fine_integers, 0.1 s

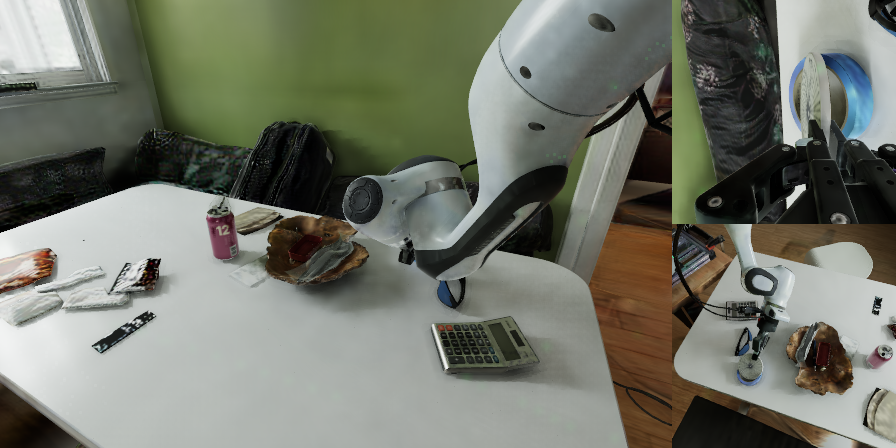R 652 -34 71, 22 -79 -57, -16 55 -82, 9. Camera 247 561 453, 69 -58 -44, -65 -76 -2
65192,-3354,7142,-3761,26561,-13935,868

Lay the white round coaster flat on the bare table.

65251,-3364,7418,-3700,26596,-13941,0
